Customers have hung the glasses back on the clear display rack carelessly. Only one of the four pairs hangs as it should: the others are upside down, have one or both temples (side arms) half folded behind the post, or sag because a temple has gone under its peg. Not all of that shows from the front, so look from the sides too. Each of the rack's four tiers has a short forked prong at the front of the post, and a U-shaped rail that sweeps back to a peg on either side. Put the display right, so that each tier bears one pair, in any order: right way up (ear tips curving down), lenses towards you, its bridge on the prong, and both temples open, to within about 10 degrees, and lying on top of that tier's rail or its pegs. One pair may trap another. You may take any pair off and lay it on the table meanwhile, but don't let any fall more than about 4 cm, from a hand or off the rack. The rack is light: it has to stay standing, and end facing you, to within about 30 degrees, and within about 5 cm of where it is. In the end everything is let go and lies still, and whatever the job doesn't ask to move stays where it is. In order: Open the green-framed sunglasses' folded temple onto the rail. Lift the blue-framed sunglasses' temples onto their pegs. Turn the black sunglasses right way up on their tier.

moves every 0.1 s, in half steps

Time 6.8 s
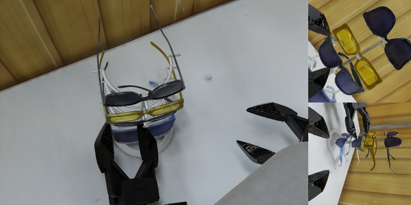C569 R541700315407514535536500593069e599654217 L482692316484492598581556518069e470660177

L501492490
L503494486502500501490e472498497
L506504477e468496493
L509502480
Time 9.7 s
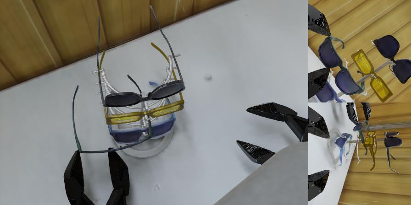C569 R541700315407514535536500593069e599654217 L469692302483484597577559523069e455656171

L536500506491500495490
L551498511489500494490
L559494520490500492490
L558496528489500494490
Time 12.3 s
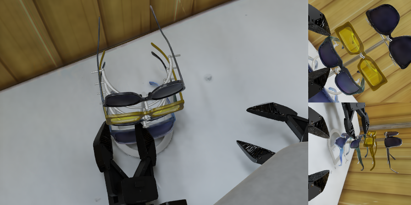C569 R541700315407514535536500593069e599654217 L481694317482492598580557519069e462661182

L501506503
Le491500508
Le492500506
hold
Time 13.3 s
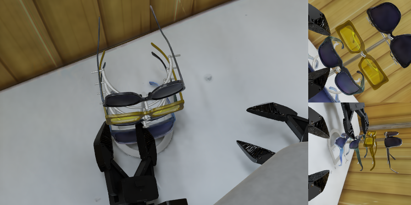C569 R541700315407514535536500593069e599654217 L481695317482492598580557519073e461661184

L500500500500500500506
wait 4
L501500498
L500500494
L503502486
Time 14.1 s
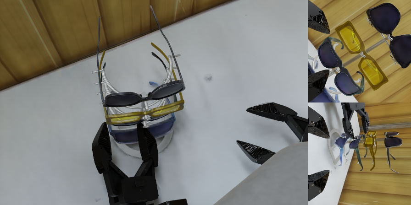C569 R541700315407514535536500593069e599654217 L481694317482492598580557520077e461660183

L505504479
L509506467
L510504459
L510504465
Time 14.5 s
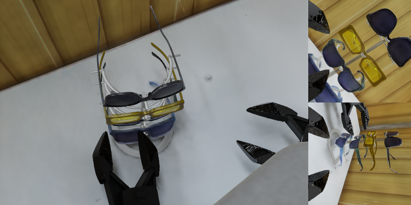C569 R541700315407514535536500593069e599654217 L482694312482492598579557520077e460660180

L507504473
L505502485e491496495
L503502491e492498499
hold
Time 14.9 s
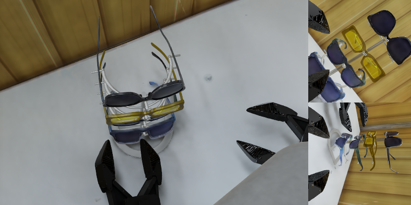C569 R541700315407514535536500593069e599654217 L483696308482493598580557519077e459659178

L499496504
L499496504
hold
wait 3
L501508498489502513493
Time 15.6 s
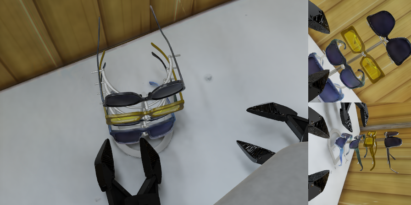C569 R541700315407514535536500593069e599654217 L483695309482493598579559518077e458659178

L499518496477506524493
L501532485456520548486
L503550478438530570490
L501546479439540578486
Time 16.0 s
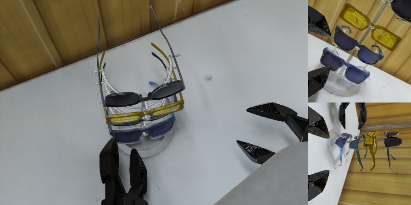C569 R541700315407514535536500593069e599654217 L482704307493519598555583488065e451656174

L507538486442550577490
L499524496461540558490
L501514498476530538494
L503510497488516517500
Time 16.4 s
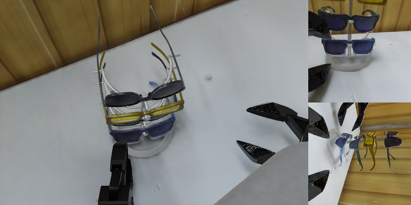C569 R541700315407514535536500593069e599654217 L483711305505549587508586450053e437652183

L500500500498506506500
hold
hold
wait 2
L500500506
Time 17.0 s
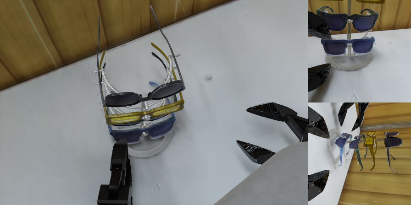C569 R541700315407514535536500593069e599654217 L483710305506550587506586450052e436652184

L501502511
L500506523
L503508533
L500508536
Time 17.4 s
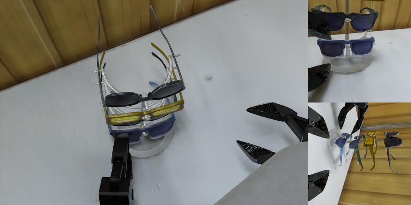C569 R541700315407514535536500593069e599654217 L483712309506550586505586450052e437653187

L500508532
L499504521
L501502515
L502502507501498498482
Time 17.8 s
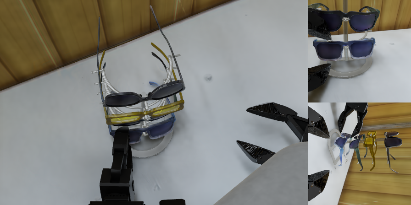C569 R541700315407514535536500593069e599654217 L483713313506550587506586450051e438654189

L501500504501498498482
L499500502500498500486
L501502498500500500492
L501502498500500500492
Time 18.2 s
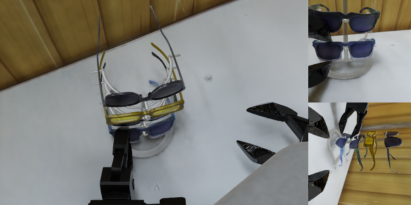C569 R541700315407514535536500593069e599654217 L483712314506549587506587451043e438654190

L501504498498500499492
L499504497
hold
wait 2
L501498498
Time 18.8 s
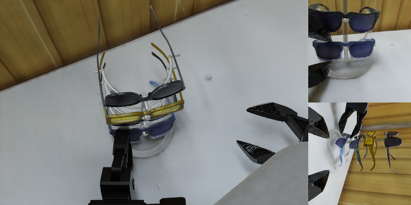C569 R541700315407514535536500593069e599654217 L483712314506550587506587450043e438654190

L501496498
L501488498503500499490
L499482496
L501480492501500498490
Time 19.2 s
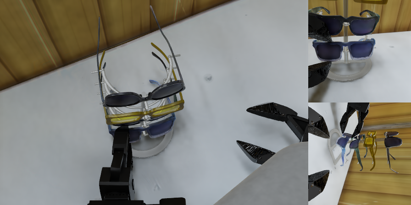C569 R541700315407514535536500593069e599654217 L483710313506549587507587451043e438654189

L502480488496500499490
L503484486492500497490
L505490485490500499490
L506496483492500499490
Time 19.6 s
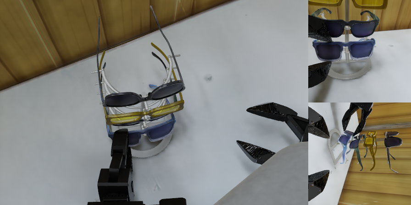C569 R541700315407514535536500593069e599654217 L483708310506554584508584446043e436653188

L508496484
L505498487
L506502487
L504500493
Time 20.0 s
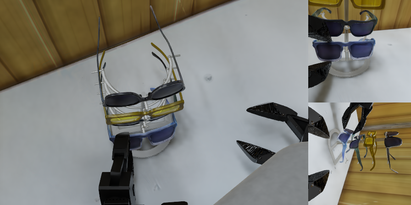C569 R541700315407514535536500593069e599654217 L484708309506555583508583445043e436653187

L504500495
L501500496
L503500497
L503500497
L503500497
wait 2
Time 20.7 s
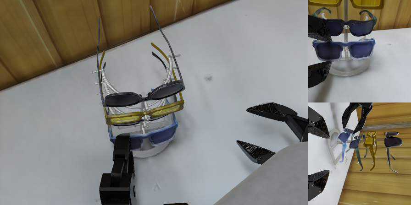C569 R541700315407514535536500593069e599654217 L484708308506555584508583445043e436653187

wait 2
L498502499
L494504498501502503490
L489508496504502506490
L481514493508500507490
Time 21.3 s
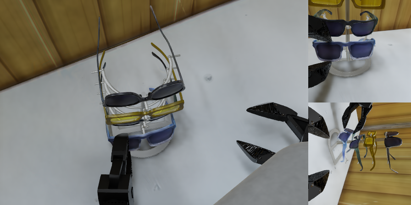C569 R541700315407514535536500593069e599654217 L483708308505552585506585448043e435652186

L479520488511500510490
L475522487513500513490
L481518487512498515490
L487514489512494515490
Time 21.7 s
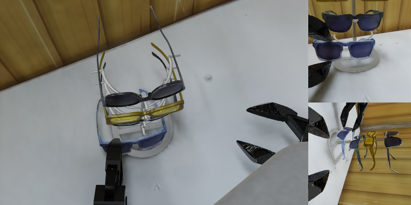C569 R541700315407514535536500593069e599654217 L478710306500543590498590457043e437652184

L494504492509492522490
L500498494505490529490
L505494498507496530490
L508492503509504529490
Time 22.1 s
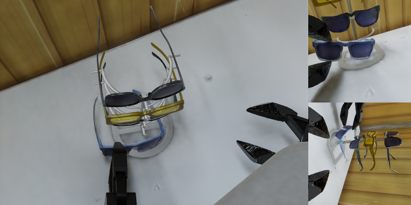C569 R541700315407514535536500593069e599654217 L478709304488537592481590462043e442655184

L502494507507508522490
L504494512505510510490
L516496516506512500490
L523498519506514496490
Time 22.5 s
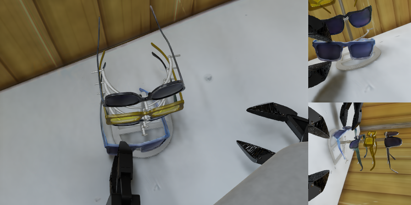C569 R541700315407514535536500593069e599654217 L481709305494533594474591467043e441655186

L533500522501518492490
L534498524499520489490
L526496524499516485490
L518498521500514483490
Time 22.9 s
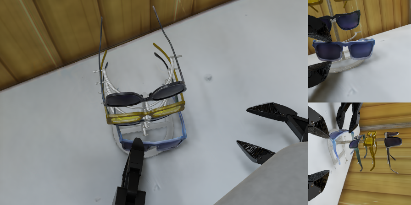C569 R541700315407514535536500593069e599654217 L489711308509535593480592468043e438654187

L506494519508512482490
L496488518515508482490
L491496514517502481490
L492500510520500477490
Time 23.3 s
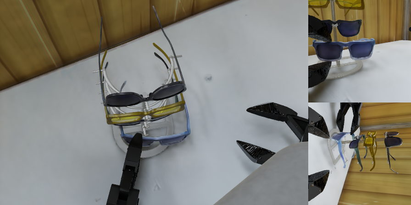C569 R541700315407514535536500593069e599654217 L490709310519522596493598479043e436653187

L497506503515494482490
L496506499509488486490
L492496497504486493490
L482494496498484499490
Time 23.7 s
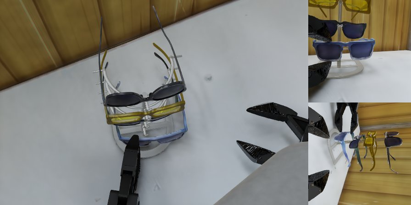C569 R541700315407514535536500593069e599654217 L488709310513515598501599485043e440655186

L477488499496486505490
L482484498496488505490
L485486499496492505490
L492492499497496503490
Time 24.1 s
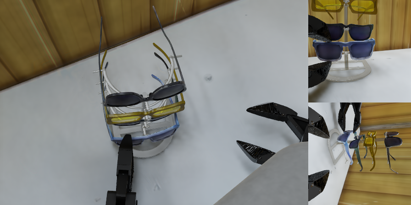C569 R541700315407514535536500593069e599654217 L484707309505518598499598482043e441655184

L496496501
hold
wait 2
L499500502
L501500504500502500490
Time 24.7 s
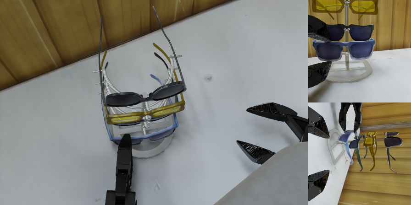C569 R541700315407514535536500593069e599654217 L484707309505519598498598481043e441655184

L500498513
L497498520499502502490
L493496525503502503490
L495496526506502500490
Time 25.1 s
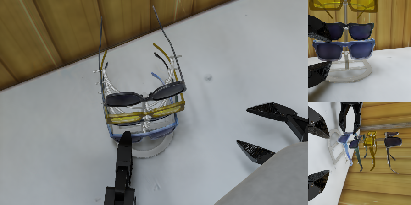C569 R541700315407514535536500593069e599654217 L484707311506519598497598481043e441655186

L495506521505502498490
L493510521505500498490
L494512517504502499490
L497510514
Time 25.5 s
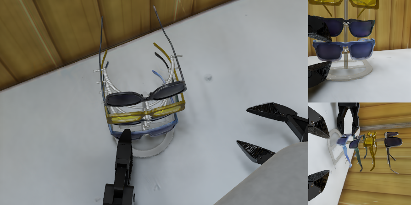C569 R541700315407514535536500593069e599654217 L484710313508516598499599484043e442656188

L494508511
L493510508500502500490
L494508506
L492508504
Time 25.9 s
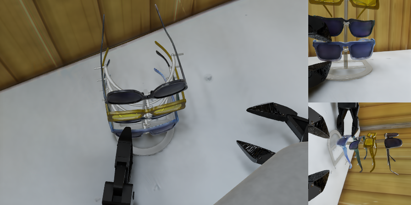C569 R541700315407514535536500593069e599654217 L484710314509514599499599486043e442656189

L493508502
L493508502
L493508502
L493506502
L494506500
L494506500
L494504500
L494502500497498501490
L494496500495496502490
L496490501
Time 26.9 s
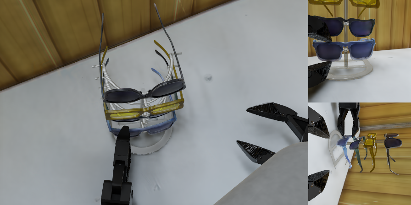C569 R541700315407514535536500593069e599654217 L483710315508517598498599483043e441656189

L502486501
L504486501499500502490
L502492505502500501490
L502498507505500498490
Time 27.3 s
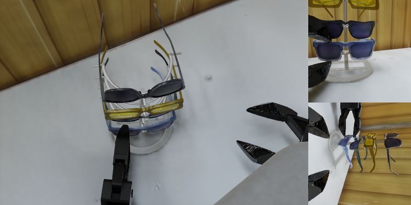C569 R541700315407514535536500593069e599654217 L483709315507517598497599483043e441655189

L501506509
L500508513
L500508513501502498490
L497510509498504499490
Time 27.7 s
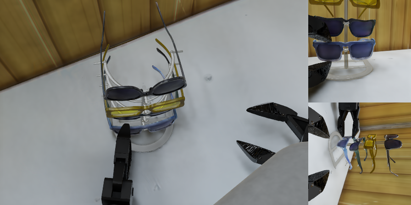C569 R541700315407514535536500593069e599654217 L483710316509515598499599485043e442656190

L496510505
L495510502
L496510501
L496510501
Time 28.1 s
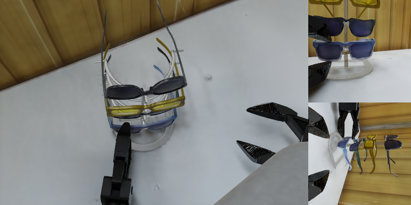C569 R541700315407514535536500593069e599654217 L483710317510515598498599485043e441656190

L496510501
L496508499
L496508499
L496508499
L496508499
L496508499
L496506501
L496502499
L496500499
L496496499
L498496499
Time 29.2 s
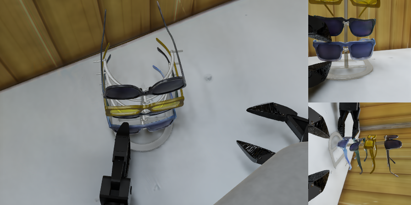C569 R541700315407514535536500593069e599654217 L483710317509517598498599484043e441656190

L500496500
hold
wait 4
L500494500
L500492500
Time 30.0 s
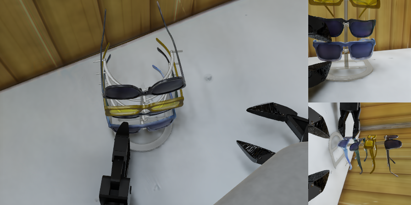C569 R541700315407514535536500593069e599654217 L483709317509517598498599483043e441655190

L500490500
L500490500
L500492500
L500496500
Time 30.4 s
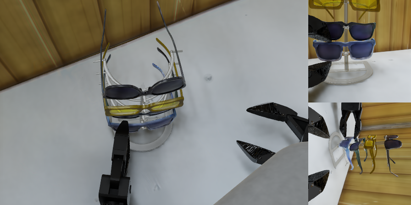C569 R541700315407514535536500593069e599654217 L483707317509517598498599484043e440655190

hold
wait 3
L500502500503500499490
L500506500506498496490
L500512500506496494490
